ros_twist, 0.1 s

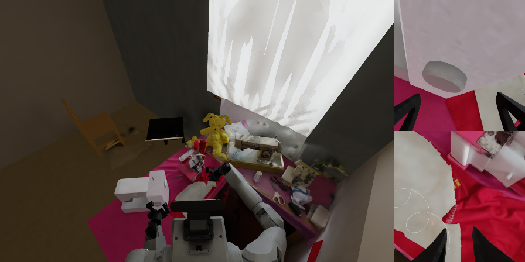R 622 -111 72, 10 59 -80, 99 -16 0, 30. L 373 252 156, 81 2 -58, 30 -87 39, 90. Camera -58 -2 1321, 70 -1 -71, -4 -100 -2

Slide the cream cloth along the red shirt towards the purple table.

right_twist: {linear: {x: -0.003, y: 0.003, z: -0.029}, angular: {x: 0.00, y: 0.00, z: 0.00}}
right_gripper: {position: 0.030}
left_twist: {linear: {x: 0.000, y: 0.000, z: 0.000}, angular: {x: 0.00, y: 0.00, z: 0.00}}
left_gripper: {position: 0.089}
